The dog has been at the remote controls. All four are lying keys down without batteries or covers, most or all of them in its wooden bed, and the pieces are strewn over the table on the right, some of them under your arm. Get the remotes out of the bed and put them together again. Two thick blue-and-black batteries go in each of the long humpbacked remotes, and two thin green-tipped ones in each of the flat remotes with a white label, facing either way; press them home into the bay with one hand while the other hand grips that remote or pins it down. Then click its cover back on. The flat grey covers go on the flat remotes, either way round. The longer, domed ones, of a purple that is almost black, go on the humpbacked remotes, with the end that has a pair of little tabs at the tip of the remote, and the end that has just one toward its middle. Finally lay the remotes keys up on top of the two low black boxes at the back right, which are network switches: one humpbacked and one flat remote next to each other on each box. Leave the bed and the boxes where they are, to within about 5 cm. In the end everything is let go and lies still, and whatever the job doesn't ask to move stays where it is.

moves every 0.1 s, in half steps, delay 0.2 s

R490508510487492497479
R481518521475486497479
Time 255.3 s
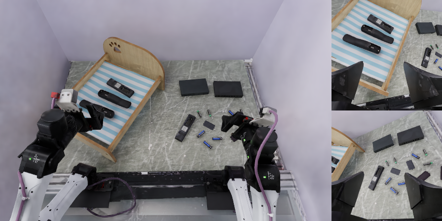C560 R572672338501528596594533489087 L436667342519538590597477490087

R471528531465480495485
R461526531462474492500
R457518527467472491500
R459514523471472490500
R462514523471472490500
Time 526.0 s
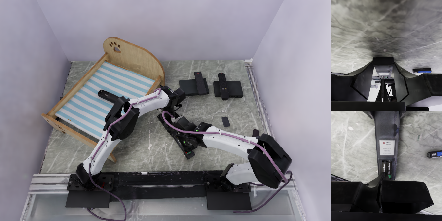C560 R530732329485595527586499551000 L518740351514597481585498552041

R520524489498502494500
R521530491497502490500
R521536491496502488500
R524542491494502487500
R524542491494502487500
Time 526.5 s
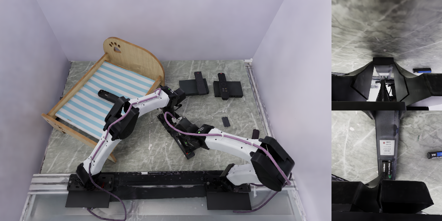C560 R530732329482594529586500551000 L518740351514597481585498552041

R522538492496502488500
R522538492496502488500
R522538492496502488500
R522538492496502488500
R521538491496502488500
R521538491496502488500
R521538491496500488500
R521538491496502488500
R521538491496502488500
R522538490496502488500
R522538492496502488500
R522538492496502488500
R521538491496502488500
R500500500500500500500
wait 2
R502506499
R509518495498500494500
R515530493495500491500
R521540491496502488500
R525548490494502487500
R527552489493502485500
R527548489494502487500
R530554486493502485500
R533558484493502482500
R535564482492502481500
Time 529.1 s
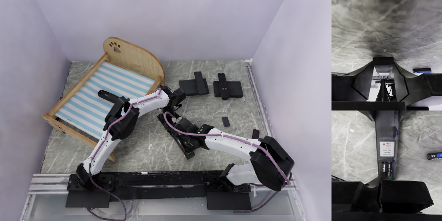C560 R529732330482594530586500551000 L518740351514597481585498552041

R539568481491502479500
R541570480491502479500
R541570480491502479500
R541570480491502479500
R539568481491502479500
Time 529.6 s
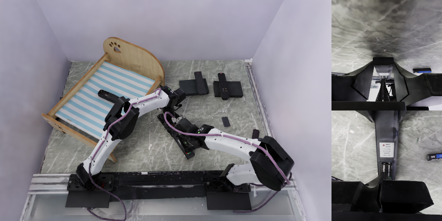C560 R529733330482593531586500551000 L518740351514597481585498552041

R539566481491502479500
R539566481491502479500
R541568480491502479500
R541568480491502479500
R541568480491502479500
R539568481491502479500
R539566481491502479500
R538566480491502479500
R539566481491502479500
R541568480491502479500
R541568480491502479500
R500500500500500500500
hold
R503502497
R505508496
R512520493497500493500
R522532490494502489500
R530546486493502485500
R537558483491502482500
R542566479491502479500
R544570478491502479500
R550576476490504478500
R548574477490504478500
R548578477490504475500
R552582476490504475500
R557586472487504472500
R500500500500500500500
R500500500
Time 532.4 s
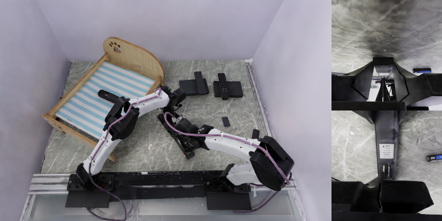C560 R529733330481593532586500551000 L518740351514597481585498552041

R499496498
hold
R502488499
R502474499
R502474499
R502474499
R500476500
R498476501
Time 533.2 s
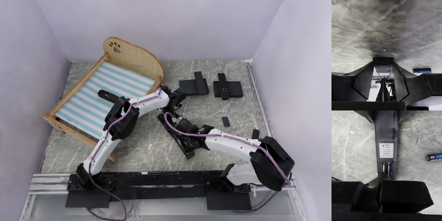C560 R529733330482593531586500551000 L518740351514597481585498552041

R497476497495500497500
R497478493491500492500
R493484495492500493500
R496498498495500497500
R499504496
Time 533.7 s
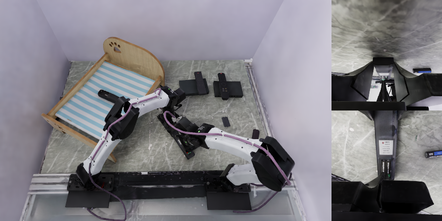C560 R530731330484594529586499551000 L518740351514597481585498552041

R496500498
hold
hold
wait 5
R497496500
R498496501
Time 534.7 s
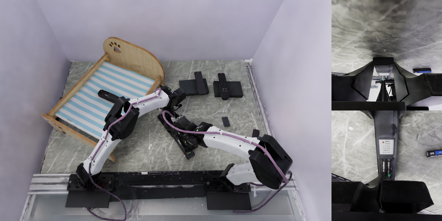C560 R530731329485595527586499551000 L518740351514597481585498552041

R498496501
R498496501
R502502496
R505508491
R508512488
R513516487
R515522490
R515526493502500499500
R510526497
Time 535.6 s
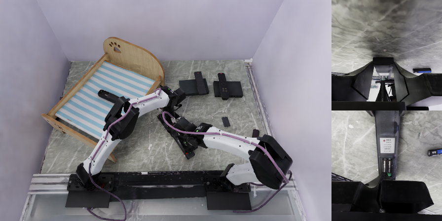C560 R530732328485595527586499551000 L518740351514597481585498552041

R513532497502500496500
R514538499
R514540499501502494500
R517536496499502493500
R517534496499502493500
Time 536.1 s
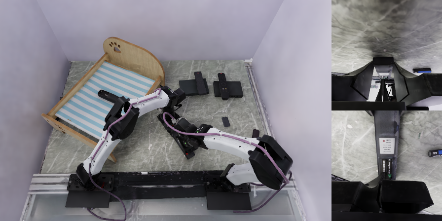C560 R530733328485595527586499551000 L518740351514597481585498552041

R517532496501502494500
R515524496
R516526495
R515524496
R515524496
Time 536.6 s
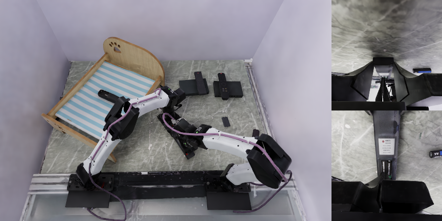C560 R530734328486595527586499551000 L518740351514597481585498552041

R515524496
R515524496
R515524496
R515524496
R515524496
R515524496
R506480498500500497500
R498436501500500500500
R511430527499504498540
R521428555500510500540
R535448569499512498540
R554468570496512495522
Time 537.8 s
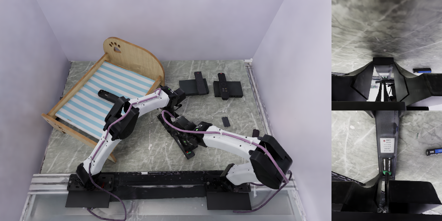C560 R530730329486595527586498551006 L518740351514597481585498552041

R555480566495508494519
R553482563493506495510
R557482565497506497500
R558482566499504498500
R560486562497504500500
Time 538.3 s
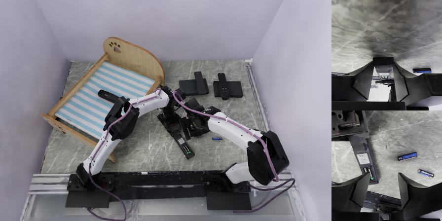C560 R539724344491596528593498538059 L518740351514597481585498552041

R565488561497504500500
R568488559498504501500
R568490553498504501500
R571490550500504500500
R573492546500502500500
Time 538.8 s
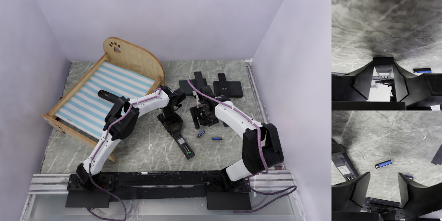C560 R552724357495596526596497528059 L518740351514597481585498552041

R574494544501502502500
R578496540501504502500
R581498540503504503500
R578498540503502503500
R576502537505502503500
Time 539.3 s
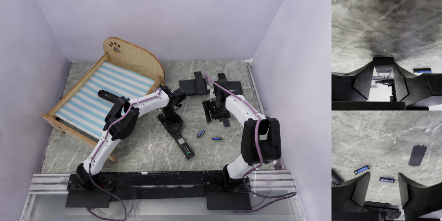C560 R568725364497597525598497520059 L518740351514597481585498552041

R566502534507500502500
R557502529507498502500
R547500529508498501500
R539496530510498502500
R527492527510496502500
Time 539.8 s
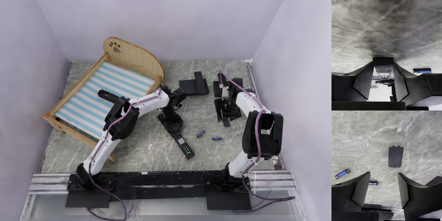C560 R581728367499597523599498514059 L518740351514597481585498552041

R516496526510496502500
R507500525510494502500
R505506522508496501500
R504510517507496502500
R503512513507496502500
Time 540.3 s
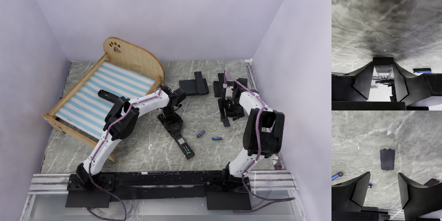C560 R585729368499597524599498513059 L518740351514597481585498552041

R502516509504496502500
R501516504
R500514500
R502512496
R502508496
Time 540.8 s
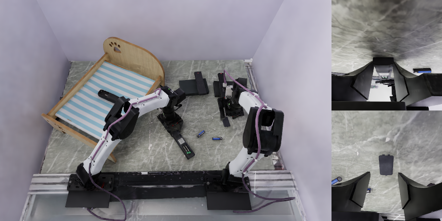C560 R586731371499596526599498513059 L518740351514597481585498552041

R502506496
R501508494
R499506496
R500504497
hold
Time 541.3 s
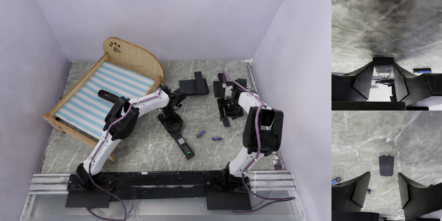C560 R586732371498596526599498514059 L518740351514597481585498552041

hold
hold
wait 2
R504516499
R508530501500504500500
R507540499
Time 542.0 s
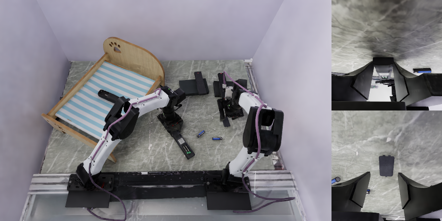C560 R586732371497596527599499515059 L518740351514597481585498552041

R505540503
R501528507
R498518510
R499510508
R499510508
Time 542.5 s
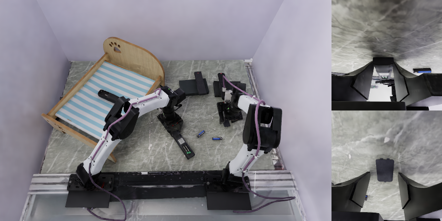C560 R586739369497597525599499514059 L518740351514597481585498552041

R500510510
R499510508
R499510508
R500510510
R502510509503500500460
R502510509503500500460
R497510505503500503460
R496510501501500502467
R496510501501500502467
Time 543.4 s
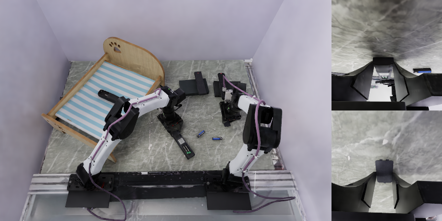C560 R587739370498596526599498514034 L518740351514597481585498552041

R494510502501500502467
R497470503
R500428503
R473420489501498502490
R448414477503494500490
R428422468504492499490
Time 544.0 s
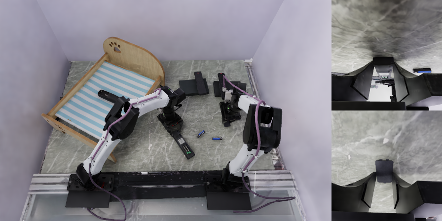C560 R587738370497597525599499514034 L518740351514597481585498552041

R435442470502492499490
R438464452496494498490
R443476438493498498490
R434476430495496497490
R446472446
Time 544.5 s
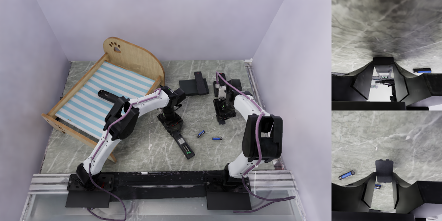C560 R575728367494596529598499522034 L518740351514597481585498552041

R449470449500496497490
R451474445499498496490
R439478431496494495490
R451478442497496497490
R455478444499496496490
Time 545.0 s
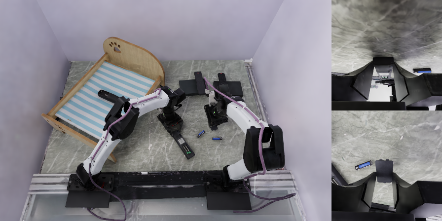C560 R563726358492596528596500529034 L518740351514597481585498552041

R456482443499498496490
R443484433499494496490
R456484443499496496490
R459486446499496496490
R457490447501496494490
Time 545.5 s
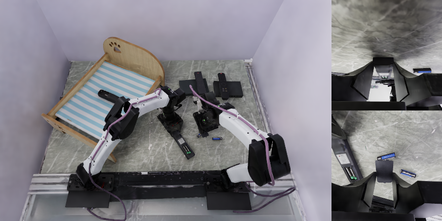C560 R550724348488595527592501539034 L518740351514597481585498552041

R444494437502492496490
R457492447502496496490
R465496456503498497490
R471498464505500496490
R470502463505498496490
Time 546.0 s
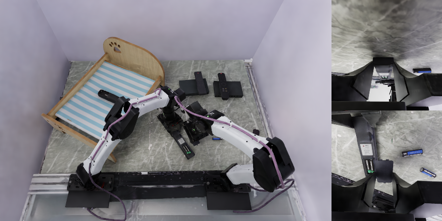C560 R538724338485595525588501548034 L518740351514597481585498552041

R468500469506498498490
R472498481508502501490
R478496489508504501490
R488496494507504499490
R496500501507506499490
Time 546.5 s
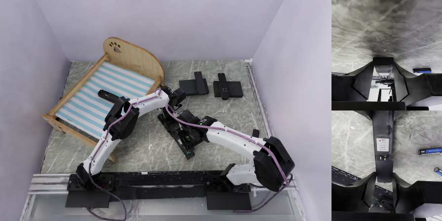C560 R531726331484596524585501553034 L518740351514597481585498552041

R501504507506506498490
R503510507506506498490
R502512506506504498490
R502514506506504498490
R502510506505504496490
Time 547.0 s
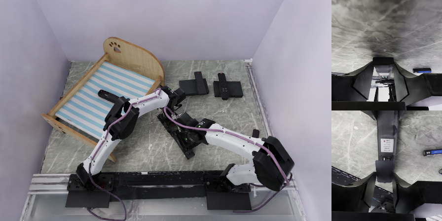C560 R530727330483595525585501553034 L518740351514597481585498552041

R501504507506504498490
R501498507506504498490
R502496506506504498490
R502494506505504496490
R504494505505504496490
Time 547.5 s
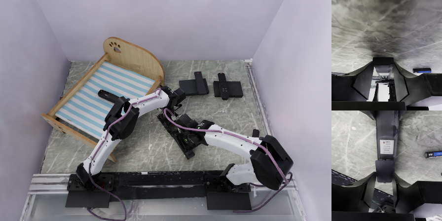C560 R530730330483595525585502553034 L518740351514597481585498552041

R504494505505504496490
R503494503
R501494502
R501496502
R500496500
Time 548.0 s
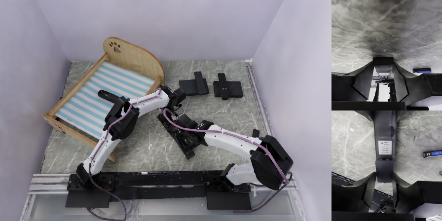C560 R530730330485595527586499551034 L518740351514597481585498552041

R500496500
R500496500
R500496500
R498496501
R498496501
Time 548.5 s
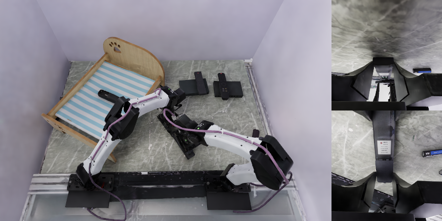C560 R531730330485595527586498551034 L518740351514597481585498552041

R497494503
R497494503
R497502500
R497508497
R497514497
R499520498
R499522498
R500526497
R503528495
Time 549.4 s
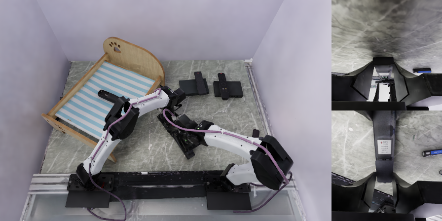C560 R530730330485595528586499551034 L518740351514597481585498552041

R505530493
R505528493
R505526493
R510528490
R513530484493500495490
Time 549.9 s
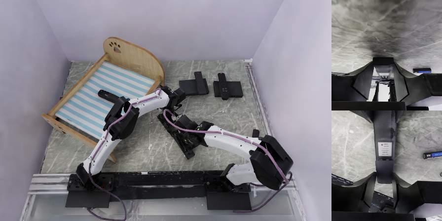C560 R530730331484594529586499551034 L518740351514597481585498552041

R518534481492500493490
R518532481491500492490
R521534478491500492490
R524534476490500490490
R529540472488500489490
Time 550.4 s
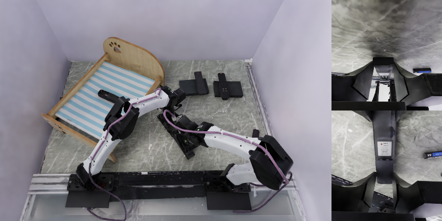C560 R530731330485595528586499551034 L518740351514597481585498552041

R529542472487500487490
R532546469486500486490
R533544471486500486490
R538546467486502486490
R541550465485502484490
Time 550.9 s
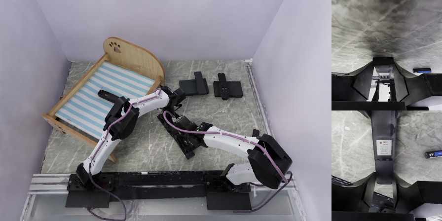C560 R531733330485595527586499551034 L518740351514597481585498552041

R544554462483502483490
R547556460482502481490
R549558458481502479490
R549556458481502479490
R549556458481500479490
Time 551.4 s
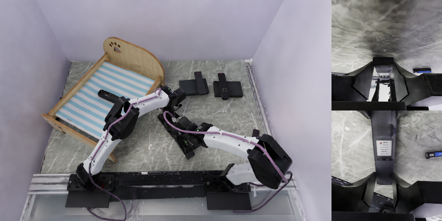C560 R531733330485595527586499551034 L518740351514597481585498552041

R547548460482502481490
R547548460484502480490
R547548460482502481490
R547548460482502481490
R547548460482502481490
R547548460484502480490
R547548460484502480490
R547548460482502481490
R547548460482502481490
R547548460482502481490
R547548460482502481490
R500500500500500500490
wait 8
R502502499500500500514
R502502499500500500513
R502502499500500500513
hold
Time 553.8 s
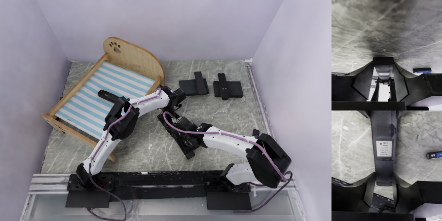C560 R531734329485595527586499551039 L518740351514597481585498552041

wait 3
R502472499 L500500500500500500520
R500442500 L500500500500500500520
R500432500 L500500500500500500520
R495436509498510514530
R500456510494518525530
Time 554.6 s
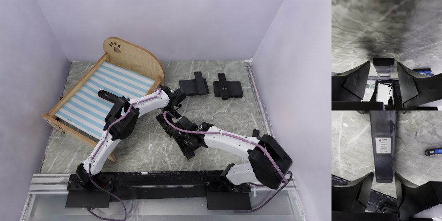C560 R532733329486596526586498551046 L518740351514597481585498552058

R502468509489526532522
R497470513489528540500
R492472509488526543500 L503490495
R488476507486524547500 L507484492
R486476508488524548500 L519484469
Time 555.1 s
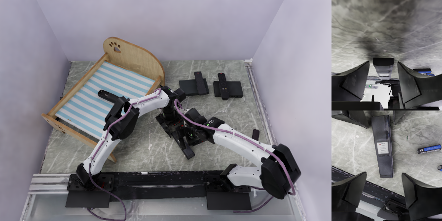C560 R532721333475592529591512540075 L518740351514597481585498552060

R480476511487522551500 L531486449
R480472513490522554500 L538490441
R477468516491520556500 L539490443
R477464516492518557500 L531488468503498495500
R475460520495516558500 L520492489503496495500
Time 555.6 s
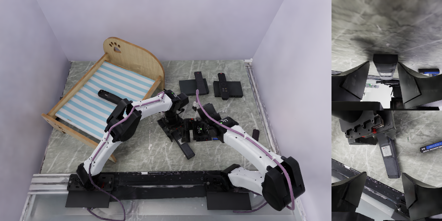C560 R533717335459587529591535523075 L520741346511597479586501552060

R475458520495514558500 L513490500503496495460
R476458522496512559500 L510492502503496495460
R478454523498510561500 L507490502503498495460
R480450523499508562500 L504492499503498497460
R482444525499506562500 L504490499503498497460
